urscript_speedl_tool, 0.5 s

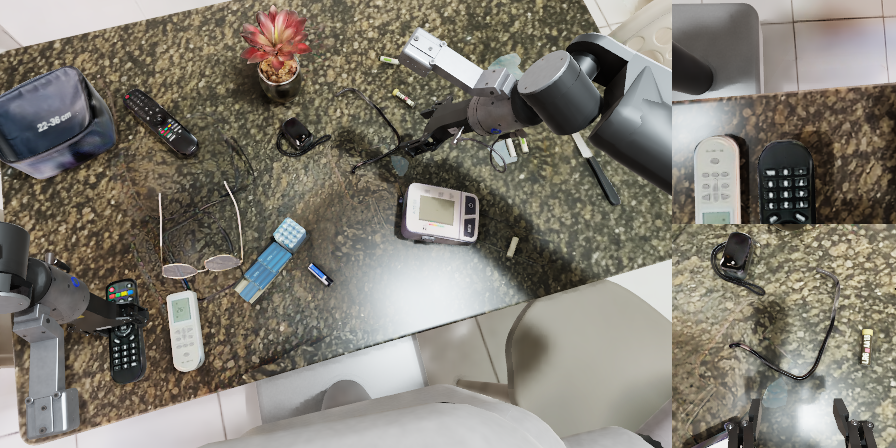R 138 637 342, -42 86 27, 55 0 84, 62. L -324 676 31, 3 99 -15, -98 0 -21, 48. Camera 748, 0 96 27, 100 0 0

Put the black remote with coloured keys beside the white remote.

speedl(in_tool([0.000, 0.000, 0.000, 0.00, 0.00, 0.00]), a=5) # right
rq_move(32) # right
speedl(in_tool([-0.012, 0.003, 0.084, 0.00, 0.01, 0.00]), a=5) # left
rq_move(157) # left
